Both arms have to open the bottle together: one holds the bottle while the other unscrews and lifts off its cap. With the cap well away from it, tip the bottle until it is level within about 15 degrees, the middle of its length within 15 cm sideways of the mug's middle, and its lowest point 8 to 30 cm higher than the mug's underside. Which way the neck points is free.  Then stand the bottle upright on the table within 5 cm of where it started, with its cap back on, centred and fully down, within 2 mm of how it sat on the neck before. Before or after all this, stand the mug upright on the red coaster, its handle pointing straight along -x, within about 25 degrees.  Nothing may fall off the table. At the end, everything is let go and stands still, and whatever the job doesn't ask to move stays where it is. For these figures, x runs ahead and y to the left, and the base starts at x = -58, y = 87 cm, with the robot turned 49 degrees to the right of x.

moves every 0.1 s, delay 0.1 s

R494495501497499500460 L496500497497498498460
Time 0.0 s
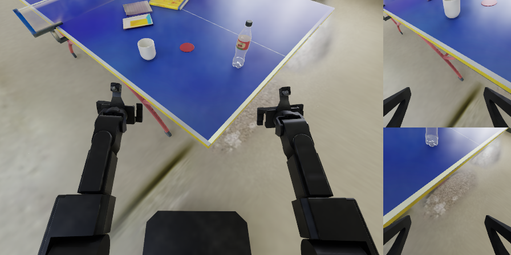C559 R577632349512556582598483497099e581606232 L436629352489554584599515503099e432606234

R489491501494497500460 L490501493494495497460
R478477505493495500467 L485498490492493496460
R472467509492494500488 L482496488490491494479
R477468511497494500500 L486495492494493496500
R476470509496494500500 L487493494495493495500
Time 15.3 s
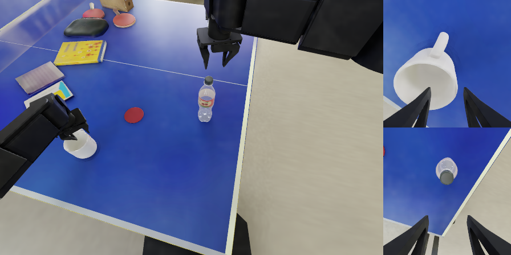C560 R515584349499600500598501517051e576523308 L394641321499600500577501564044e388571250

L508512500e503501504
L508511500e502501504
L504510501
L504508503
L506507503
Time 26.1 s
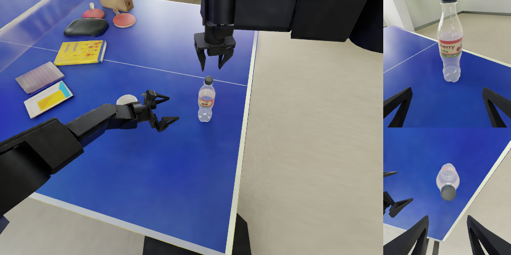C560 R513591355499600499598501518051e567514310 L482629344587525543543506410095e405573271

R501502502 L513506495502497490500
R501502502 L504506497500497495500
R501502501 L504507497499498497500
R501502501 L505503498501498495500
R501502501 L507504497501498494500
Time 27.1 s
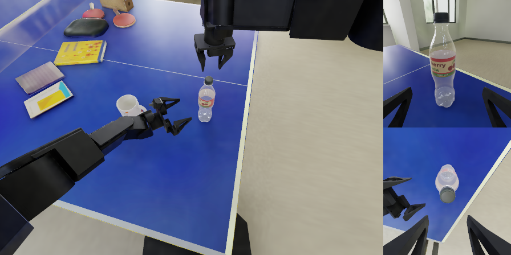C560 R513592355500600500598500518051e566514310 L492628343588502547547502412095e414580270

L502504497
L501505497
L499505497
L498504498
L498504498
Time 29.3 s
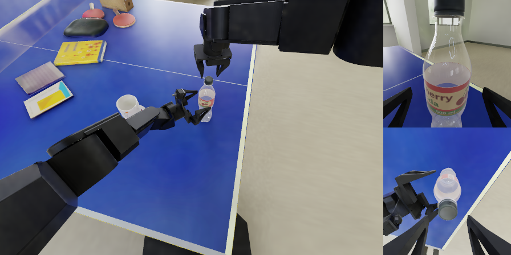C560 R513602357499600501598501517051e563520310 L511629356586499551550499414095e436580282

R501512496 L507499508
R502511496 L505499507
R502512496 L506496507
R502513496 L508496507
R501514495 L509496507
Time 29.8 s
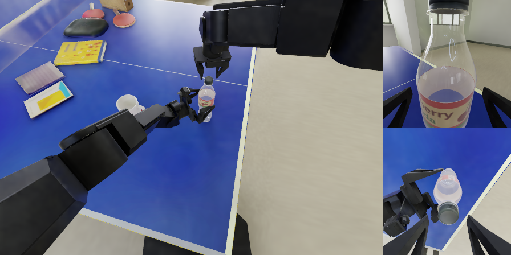C560 R513603357499600501598501517051e563521310 L514630358586500551551498414095e441579285

R501514495 L509496507
R500511495 L506496505
R501509495 L502496504
R501508496 L500496504
R501508496 L500496503
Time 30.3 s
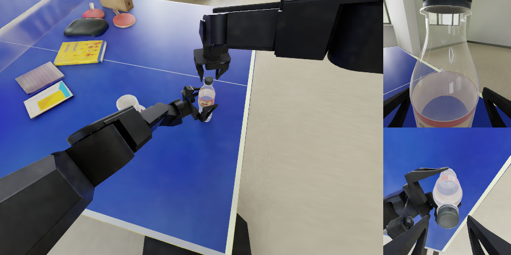C560 R513605357499600501598501517051e563522310 L517630359586500551551498414095e445577287

R501508496 L500497503
R500507496 L501495503
R500504498 L501496503
L500497502
hold
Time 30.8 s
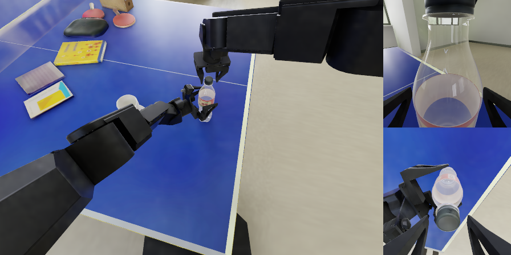C560 R513607356499600500598501517051e563523310 L517629360587500550550500413095e445577288

hold
R500501500500500499460 L500500500500500500460
R500500500500500499460 L500500500500500500460
R500500500500500500463 L500500500500500500460
R500500500500500500471 L500500500501500500460
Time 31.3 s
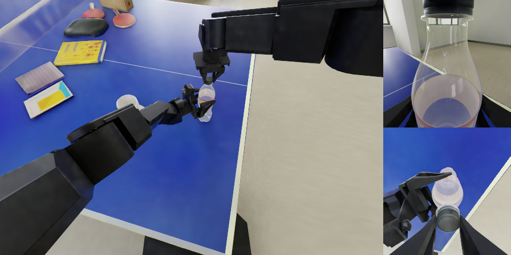C560 R513607356500600500598500518030e562523310 L517629360587500550550500413061e445576288

R501500499500500500471 L500500500500500500460
R501500499500500500471 L500500500500500500460
L500500501500500499460
R500500500500492500490
R500500500500484500490
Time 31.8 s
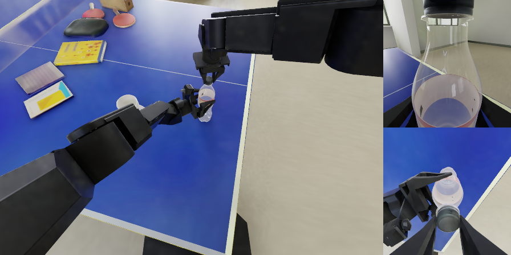C560 R512607356500600501598500520030e562523310 L517629360587499550550500413060e445576288

R502500500500471499490
R502500500500460499490
R503500499499457499490
R503500500499456499490e501500500 L502499499
R502500500500456499490e497502500 L502499499
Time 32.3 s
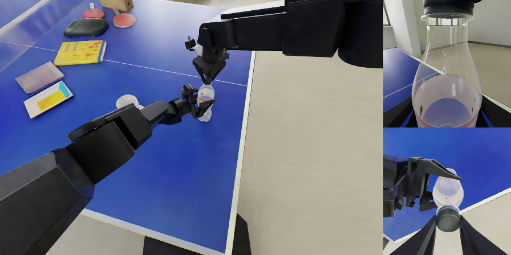C560 R513607356500600501564499577030e563520310 L516629360587499550550500413060e446576288

R500501499499458500490
R499500500499468500490 L498501500
R496497501499479499490 L498502500
R497496500500482499490 L498501500
R496495500501481499490e492498501
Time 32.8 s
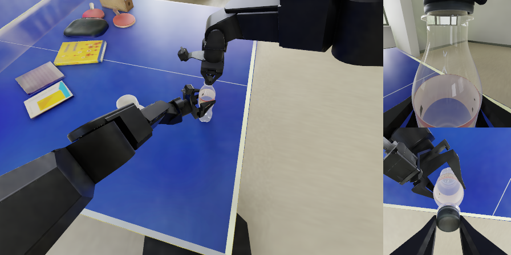C560 R514607356500600500508500600030e560520310 L517629360587500549549500413060e446576288

R496494499500481500490
R495495499499482501490 L498501501
R496494500500484500490 L497501501
R493490499500485500490 L497500501
R494489499500489501490 L497500501
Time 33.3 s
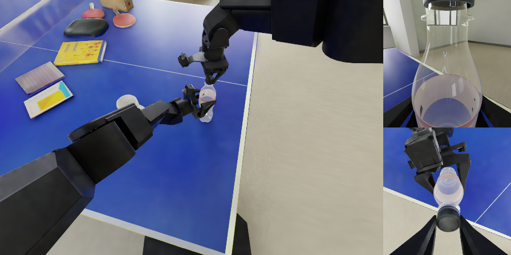C560 R514605356501600500476500597030e556518311 L518629359588500548548500412060e446576288

R494488499500493501490 L497501501
R494488499500495501490 L496501501
R494490498500496500490 L496501502
R495492499500497500490 L497501501
R495494499 L498501501
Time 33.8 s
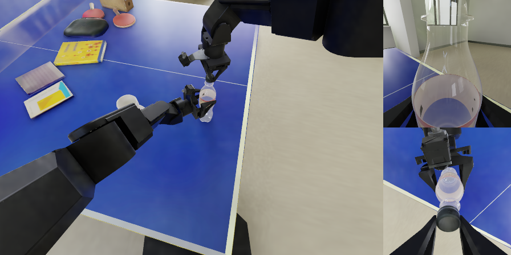C560 R514603356501600499468501595030e555516311 L518629359587500549549500413060e446576288

R495494501 L497501501
R495495501 L498501501
R495495501 L498501501
R497495501
R498496501
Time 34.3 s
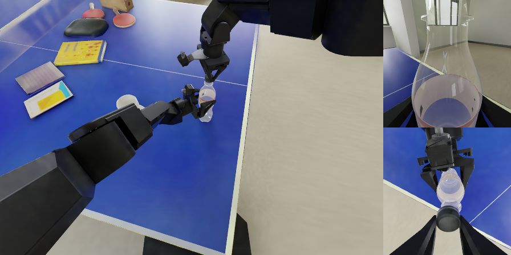C560 R513602356501600499467501594030e555516311 L517629360587499549549500413060e446576288

R499497501
hold
hold
hold
R499490500
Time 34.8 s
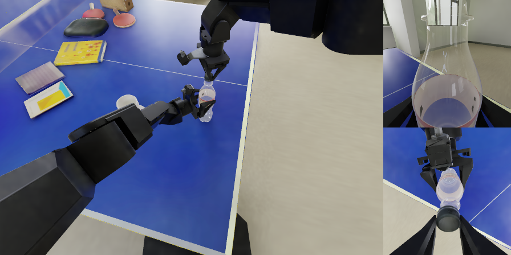C560 R513602356501600500466500594030e555515311 L517629360587499549549500413060e445576288

R499480500
R500465501501499502490 L492491498498500499490
R503457502 L484481496495499498490
R507465502 L470479491492499492490
R507477503 L465484488488499488490
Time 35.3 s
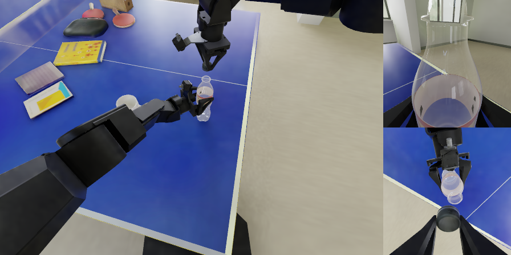C560 R511587356499600500464499593030e556507310 L513626360586502551551493414060e439578285

R504494499 L469489490486499487490
R506501499 L471490490487499487490
R506502501 L468494492486499488490
R506502501 L465497491485499489490
R507502501 L463499492485497490490
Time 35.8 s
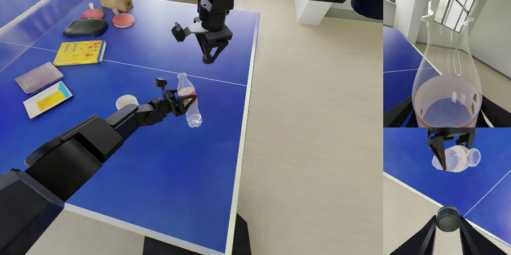C560 R511583355498600500464499593030e557503310 L497622357585498553547458423060e425581277

R507502502 L463500491486497489490
R506502501 L465499488486499489490
R503502501 L466498491485498489490
R501501500 L464498491486498490490
L465498488486499490490
